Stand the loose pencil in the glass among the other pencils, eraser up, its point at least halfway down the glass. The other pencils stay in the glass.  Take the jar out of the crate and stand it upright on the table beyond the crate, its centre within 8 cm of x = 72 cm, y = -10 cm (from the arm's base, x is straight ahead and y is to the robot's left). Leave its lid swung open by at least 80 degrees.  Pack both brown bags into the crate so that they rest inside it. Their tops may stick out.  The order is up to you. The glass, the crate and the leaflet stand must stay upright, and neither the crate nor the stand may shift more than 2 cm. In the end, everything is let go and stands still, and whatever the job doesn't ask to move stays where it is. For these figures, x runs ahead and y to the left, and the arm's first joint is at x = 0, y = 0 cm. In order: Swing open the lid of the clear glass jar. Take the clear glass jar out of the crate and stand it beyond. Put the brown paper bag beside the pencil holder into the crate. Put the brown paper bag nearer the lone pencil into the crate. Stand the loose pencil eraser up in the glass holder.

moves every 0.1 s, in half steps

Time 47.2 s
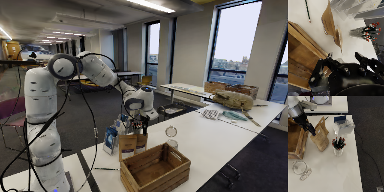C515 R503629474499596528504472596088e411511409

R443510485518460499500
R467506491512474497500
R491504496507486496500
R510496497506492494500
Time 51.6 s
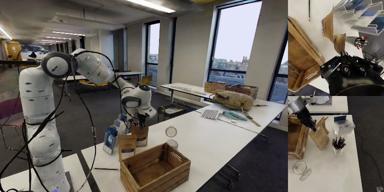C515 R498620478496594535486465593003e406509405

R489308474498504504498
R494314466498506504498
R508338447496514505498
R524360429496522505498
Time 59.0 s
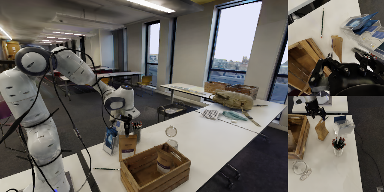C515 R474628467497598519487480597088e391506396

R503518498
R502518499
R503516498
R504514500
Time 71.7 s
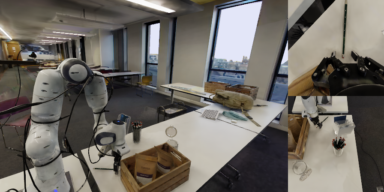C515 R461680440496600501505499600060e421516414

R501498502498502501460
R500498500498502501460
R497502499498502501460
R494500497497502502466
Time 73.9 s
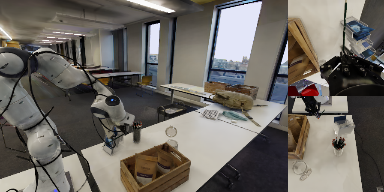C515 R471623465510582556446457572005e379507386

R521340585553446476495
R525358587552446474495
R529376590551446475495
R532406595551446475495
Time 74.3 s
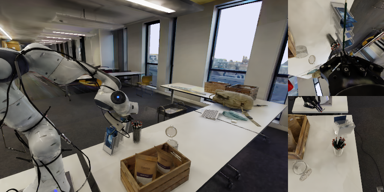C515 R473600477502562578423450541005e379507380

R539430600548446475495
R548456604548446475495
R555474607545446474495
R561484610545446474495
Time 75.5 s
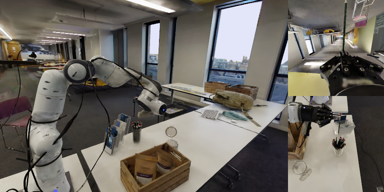C515 R485579518447505585415494448005e424519418

R527530523518470487495
R519528510508480493495
R514524504502486499495
R509520499498490501495
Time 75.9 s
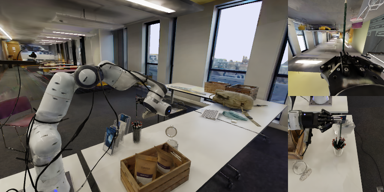C515 R488580521441502581419502441005e431525423

R505520497497492502495
R505520497497494502495
R504522495495494503495
R502524496495494503495
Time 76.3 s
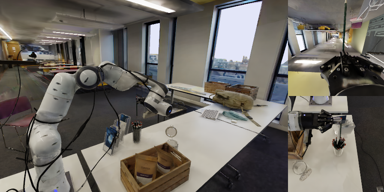C515 R488580521440501580420502440005e432526423

R501520497495496503495
R499514498
R498504497
R496498498
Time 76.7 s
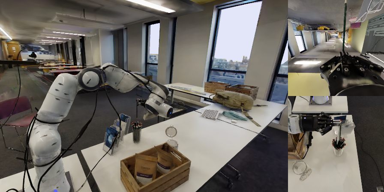C515 R489583521439502579421500439005e434528425

R498494497
R496496498
R496496498
R496498498
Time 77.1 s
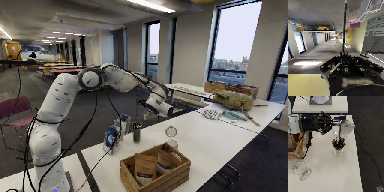C515 R489583521438503579421500438005e434528424

R496496498
R496496498
R496496498
hold
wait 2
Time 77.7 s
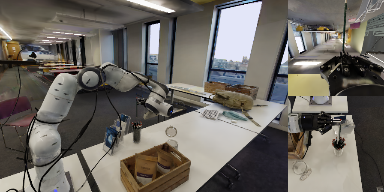C515 R488582521438503579421500438005e433527424

hold
hold
hold
hold
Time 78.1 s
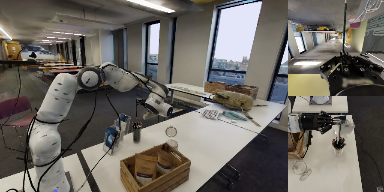C515 R488582520439502579421499439005e433527424

hold
R502502503
R504528502
R504552502
R504580502
R506600503
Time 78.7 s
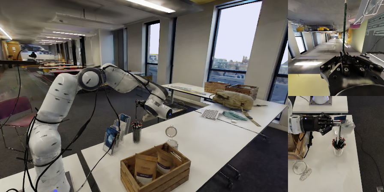C515 R487587520439502579421499439005e434528425

R507610505
R510612506
R510604506
R510596506
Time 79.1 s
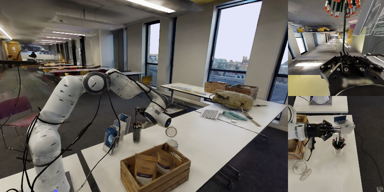C515 R487602520439502579421498439005e438533427

R513586506
R513580506
R514576508
R517574509
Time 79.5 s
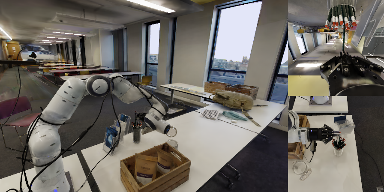C515 R486612519439502580420498439005e441537429

R517574509
R518576511501498495495
R518572511
R518568511
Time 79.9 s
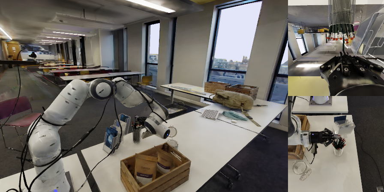C515 R486621519439502580420498440005e444542431

R517554509
R517544509
R517532509
R517522509
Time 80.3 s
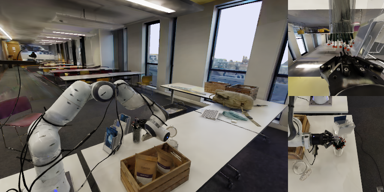C515 R486625519439502579421498439005e445545432

R517518509
R516516507
R516516507
R514518508
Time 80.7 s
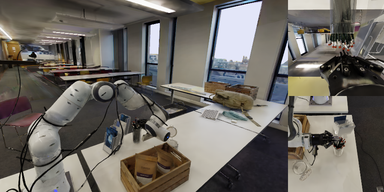C515 R487626520439502579421499439005e446545432

R513516506
R507514505
R506508503
hold
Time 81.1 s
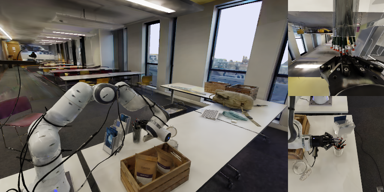C515 R488628521439503579421500439005e447548433

hold
R499494498
R499494498
R496496498
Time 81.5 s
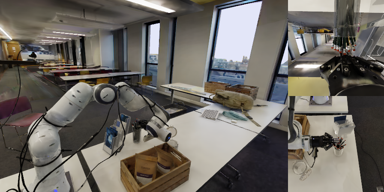C515 R489628521439503579421501439005e447548433

R496496498
R496496498
R496496498
R496496498
R496496498
R496496498501500502525
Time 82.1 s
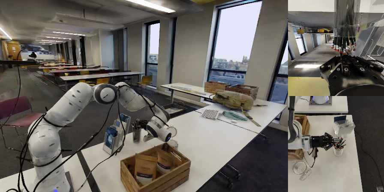C515 R489628521439503579421501439006e447548433

R496496498501500502525
R496496498501500502524
R496496498501500502514
R500478493
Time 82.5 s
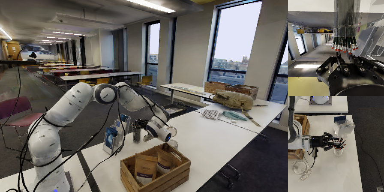C515 R489628521439503579421501439031e447548432

R505460485
R514440476
R520430467
R527422454
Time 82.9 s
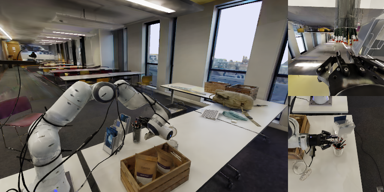C515 R491620518439502579421502439031e447545430

R533418444
R535424441
R535428441
R527446454
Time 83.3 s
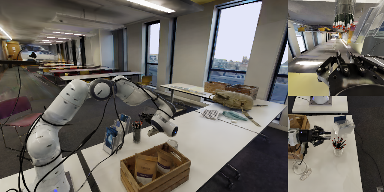C515 R497608510440501580420502440031e446540425

R520462467
R509482483497496502500
R503494494497496502500
R499502498496496500500
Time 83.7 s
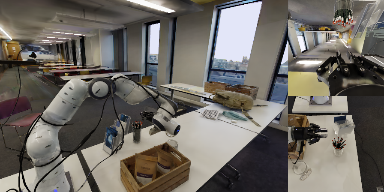C515 R499605507440501580420502440031e446538422

R500502500496496500500
R500502500496496500500
R500502500496496500500
hold
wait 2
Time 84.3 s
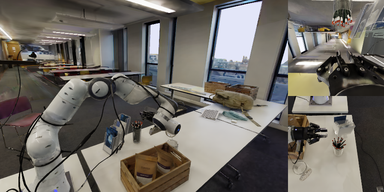C515 R499604506439502579421500439031e446538423

R501504502
R501506502
R501506502
R501506502
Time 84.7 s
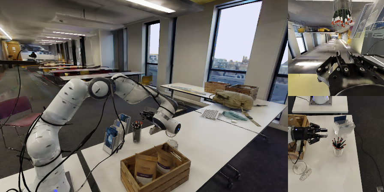C515 R499604507439503579421500439031e446538423

R503504501
hold
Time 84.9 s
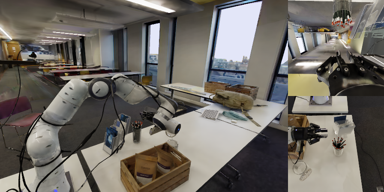C515 R499605507439503579421500439031e446539423

done
